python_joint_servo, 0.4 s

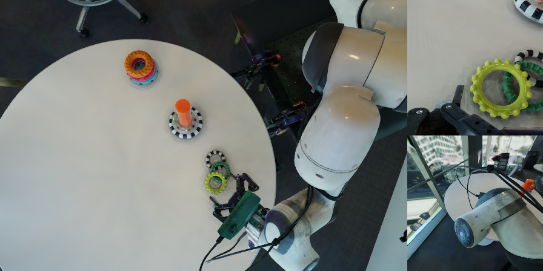R joints 29 40 15 -109 -60 103 -41, 498 205 30, 27 -77 -57, -86 -46 21, 88. Camera 568 238 1066, -8 -18 -98, -91 41 0
arm.servo_j([0.498, 0.696, 0.260, -1.897, -1.054, 1.802, -0.719])
arm.gripper.move(0.088)

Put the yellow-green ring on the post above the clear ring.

arm.servo_j([0.476, 0.685, 0.247, -1.936, -1.106, 1.862, -0.708])
